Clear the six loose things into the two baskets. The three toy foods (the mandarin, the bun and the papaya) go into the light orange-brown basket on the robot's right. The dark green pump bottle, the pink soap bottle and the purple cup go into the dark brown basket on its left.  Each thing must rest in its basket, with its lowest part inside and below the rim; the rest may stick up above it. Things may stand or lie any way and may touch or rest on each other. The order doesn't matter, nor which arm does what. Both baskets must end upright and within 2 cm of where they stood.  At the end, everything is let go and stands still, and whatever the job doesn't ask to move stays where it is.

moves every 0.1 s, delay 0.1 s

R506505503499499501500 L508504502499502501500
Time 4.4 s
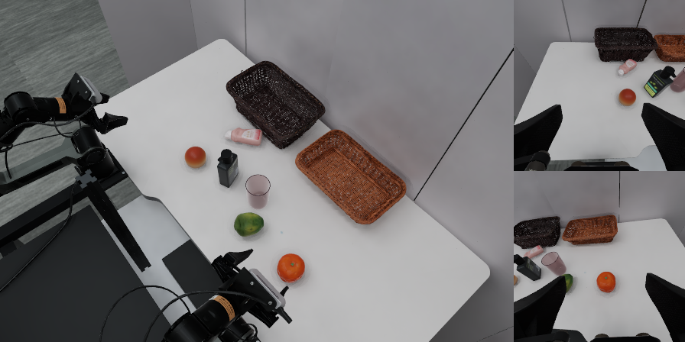C558 R502715321558549565569512429100 L404719434567557548561494421100

R512509506498498503500 L515507503499503502500
R520515513495498505500 L527511506498505503500
R526518519494499505500 L535514507497507504500
R526518525493500505500 L540514507497509504500
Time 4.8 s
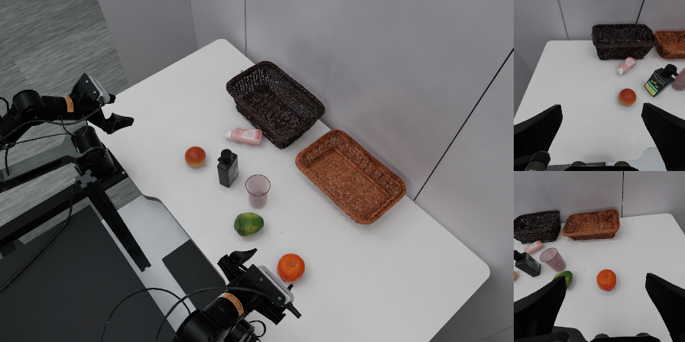C558 R505719324553555565571513431100 L409722435566560545559495420100

R523518529493500505500 L541514507497509504500
R517517533493501506500 L542513507497509504500
R513517535493501506500 L542513507497509504500
R506516537493502506500 L542512506497510504500
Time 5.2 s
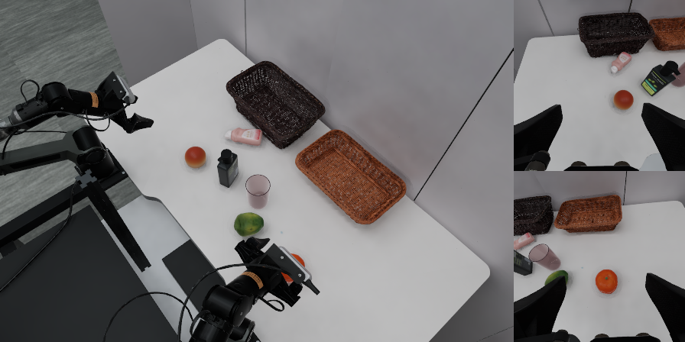C558 R512726333548565559570512430100 L421727438566566537552496415100

R502516538493504506500 L542512506497510504500
R498513537493507505500 L542512507497510504500
R496512536492508505500 L542511509497509504500
R491514534492509506500 L543509510498509504495
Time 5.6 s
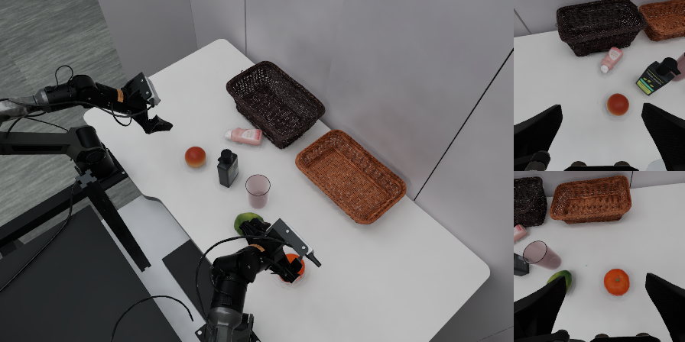C558 R511732345544574551567510427100 L434733440564572527542496409100

R488515532492509506500 L542509510498509504495
R486518529492511506500 L542511510499509504494
R484519528491511506500 L541513510499509504500
R484521526491512506500 L541514510499509504495
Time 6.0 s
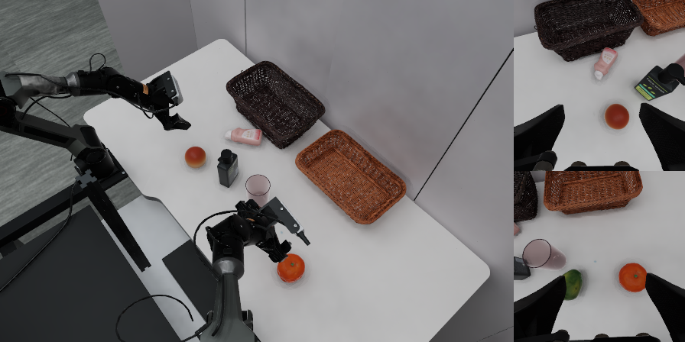C558 R506738356541582539559508420100 L447737444561577519533497406093

R483523524491512506500 L540516509499509505500
R482525522492513507500 L539517509499509505500
R482526521493513507500 L538519508499509505500
R485523517494511506500 L537521508499509505500
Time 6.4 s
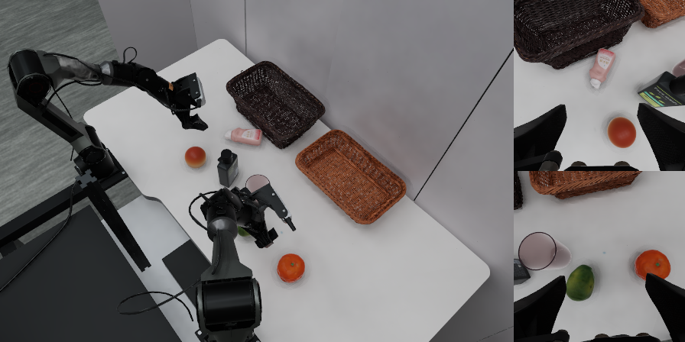C558 R500747365539589525549504413100 L459744447556582511523497403089

R488519513495510505500 L536522508500510505500
R491514510496508504500 L535524508500509504500
R493512508497506503500 L533524508500509504500
R496507505498504502500 L523516504499506503500
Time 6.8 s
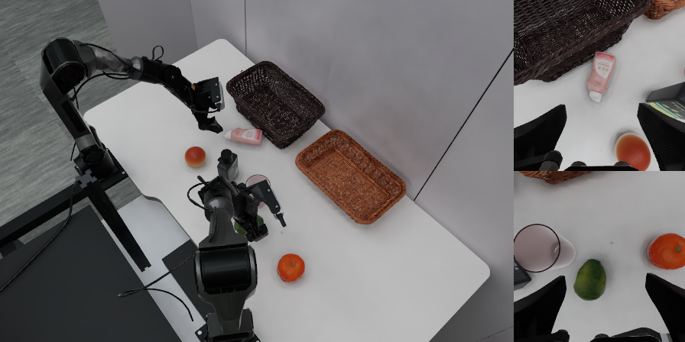C558 R496753369535592517540502409100 L469752451551586506513499401089

R496507505498504501500 L519513503499505502500
R495507506498504502500 L518514501499504502500
R495509507497505502500 L516514500499504503500
R494510507497505502500 L514512499499504503500
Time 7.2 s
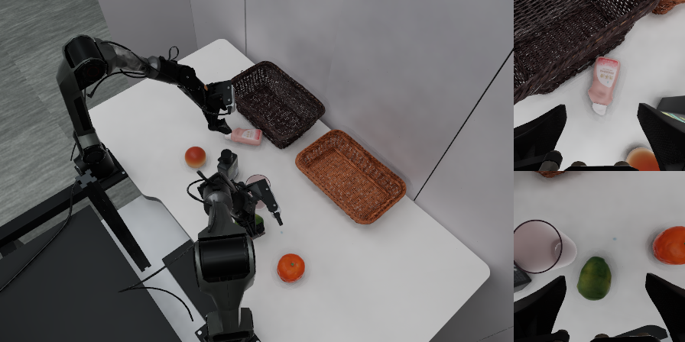C558 R494755371534593514537501407100 L476758454549587504508500400089

R495509506497505502500 L513510499499504502500
R496508505498505502500 L511510498499504502500
R498505503498504501500 L507508497499503502500
R499503501 L507507496499503502500
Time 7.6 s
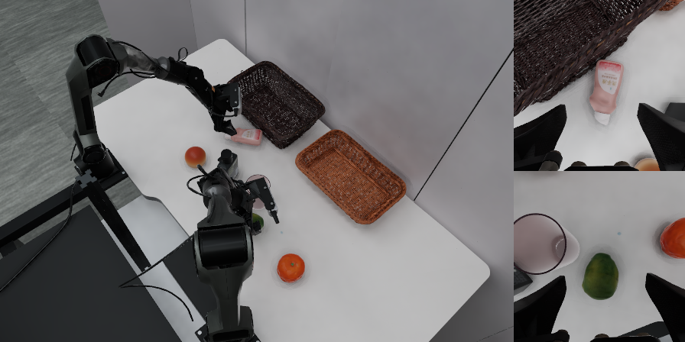C558 R492758373532594511534500406100 L479761455548588503506500400089

L507507496499503502500
L507507497499503502500
L507507497499503502500
L507507497499504502500
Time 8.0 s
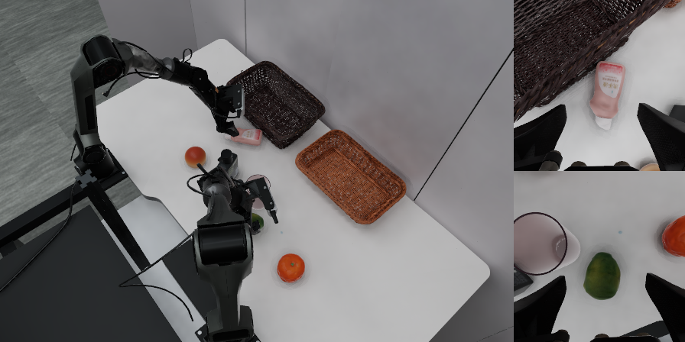C558 R492759374532594511533500405100 L481763456547588502504500400089

L506506497499503502500
L504504496499503501500
L502502495
L502502495
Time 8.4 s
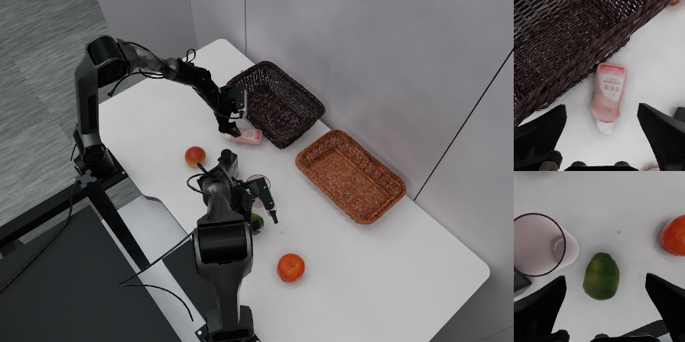C558 R492759373532594510532499405100 L482764456546589501502500400089

L502501495
L502501495
L502501496
L501501497
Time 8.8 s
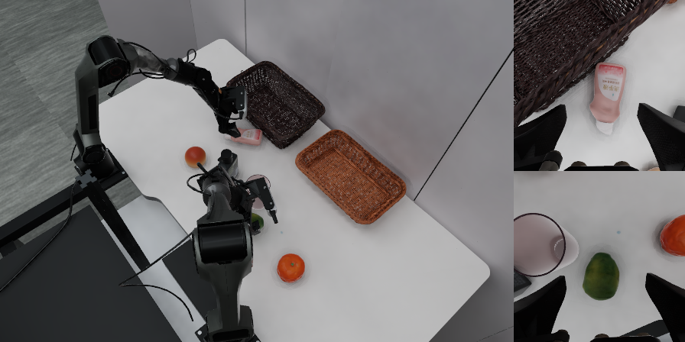C558 R492759373532594509532499405100 L482764456545589500501500400089

L501500498
hold
hold
hold
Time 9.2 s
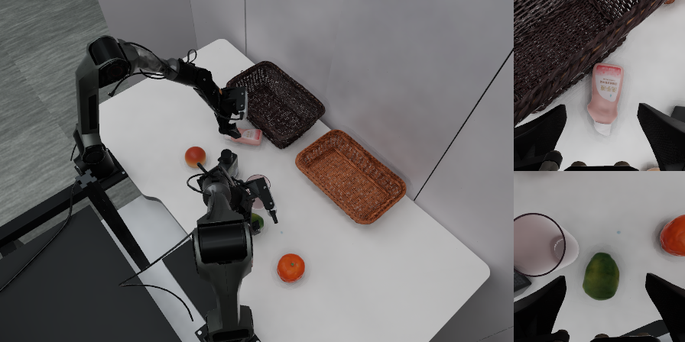C558 R492759373532594509532499405100 L483765455545589499501499400089

hold
R500506500500498500500 L501508500
R500513500 L502516499
R498523500500494500500 L503525499
R498531499500491500500 L503530500
R499532499501492500500 L501529500
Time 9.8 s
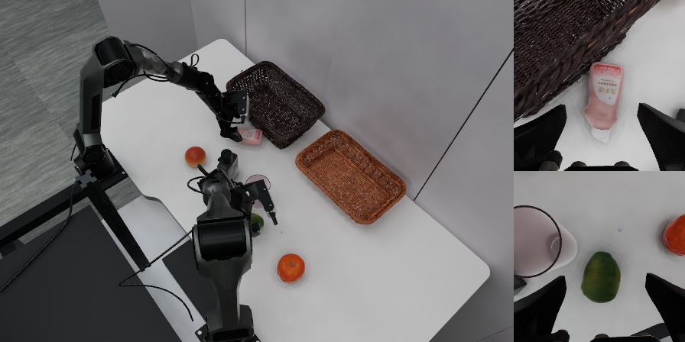C558 R492763373532594509534498406100 L484770454545589498500498400089

R499529500501494500500 L499525501
R500523500501497500500 L498518502
R501520499 L498515502
R501516499 L498510502
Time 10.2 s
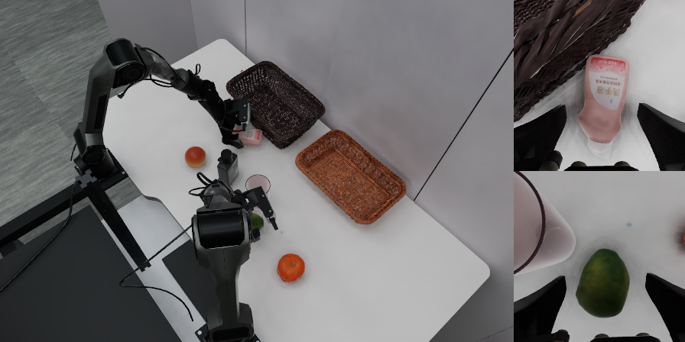C558 R491772373531594512538499408100 L484777454546589498500498400089

R501513498 L497506501
R501509498 L496504501
R501506498 L496503501
R501504498 L496503501
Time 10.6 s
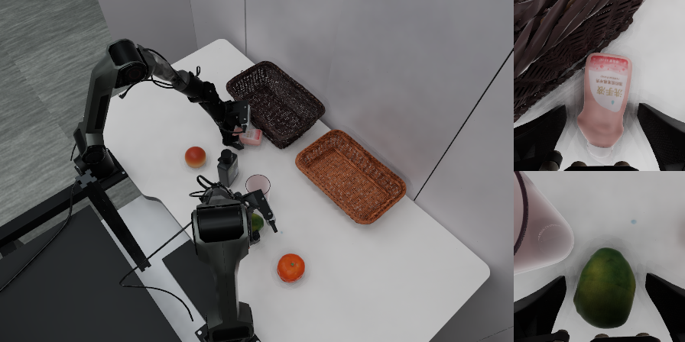C558 R491775374531594512539499408100 L484779454546589499500498400089

R501503497 L497503501
R501503497 L497502501501499501460
R501503497 L498502501500499501460
R501502498500499500460 L497496498500500501460
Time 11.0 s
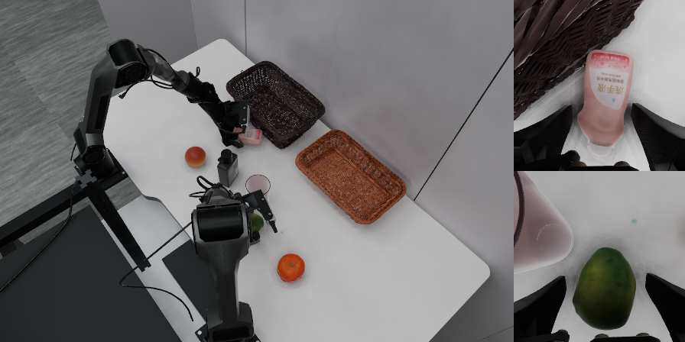C558 R491776373531594512539499408100 L484779454546589499501499400064

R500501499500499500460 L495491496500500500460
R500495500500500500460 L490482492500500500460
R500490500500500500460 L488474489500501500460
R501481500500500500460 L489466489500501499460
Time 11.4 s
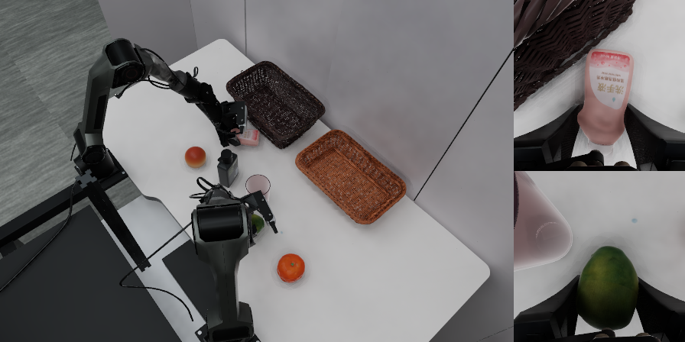C558 R491776373531594513540499408058 L481777453544590500502499400053

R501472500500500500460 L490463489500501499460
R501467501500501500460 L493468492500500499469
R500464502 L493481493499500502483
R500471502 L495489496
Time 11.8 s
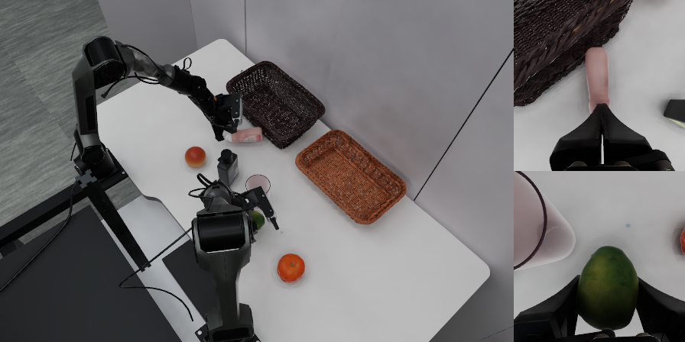C558 R491769373531594512541499409058 L479767451546589500501500400000

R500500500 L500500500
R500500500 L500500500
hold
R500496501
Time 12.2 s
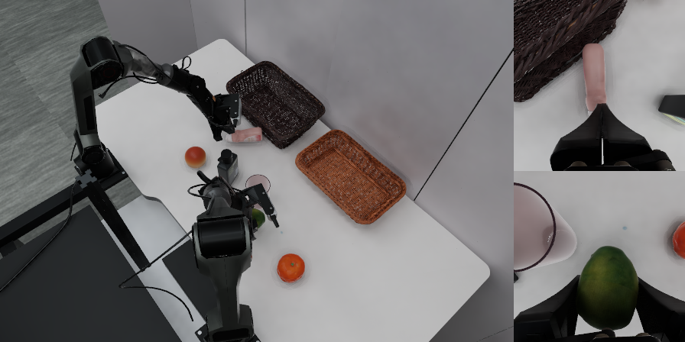C558 R492766373531594512540499408058 L478766450544590499501499400000

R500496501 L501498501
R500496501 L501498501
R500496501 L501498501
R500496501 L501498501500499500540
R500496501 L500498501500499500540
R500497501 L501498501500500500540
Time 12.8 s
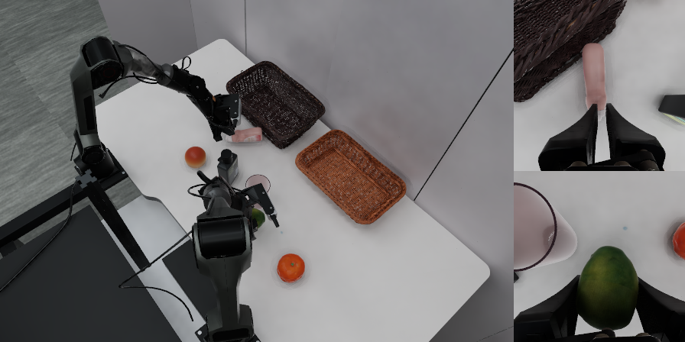C558 R492766373531594512540499408058 L478766450544590500501499400022

R500498501 L501499500500500500530
R499498501 L500499500500500500516
R499499501 L500499500500500500505
L501499500
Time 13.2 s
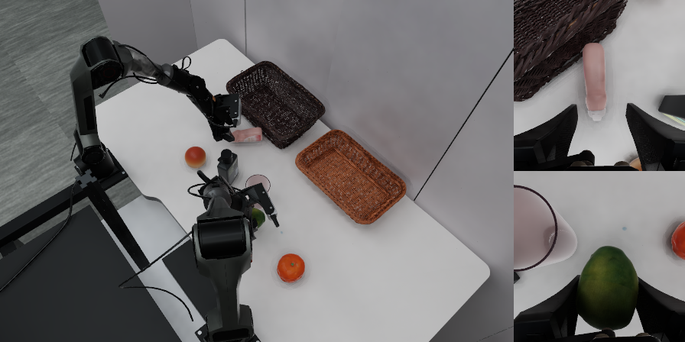C558 R492765373531594512540499408058 L478766450544590500502499400061

hold
hold
hold
hold
